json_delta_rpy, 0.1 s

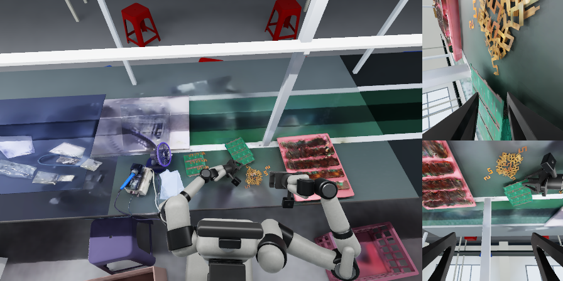R 277 -243 338, 54 1 -84, -3 100 -1, 89. L 466 -95 33, 43 -78 -46, -23 40 -89, 33. Camera -115 40 1259, 52 3 -85, 5 -100 -1

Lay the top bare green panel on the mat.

{"left": {"position": {"x": -0.9, "y": -0.5, "z": 1.5}, "rotation": {"roll": -1.7, "pitch": -0.9, "yaw": -0.2}, "grip": 0.36}}
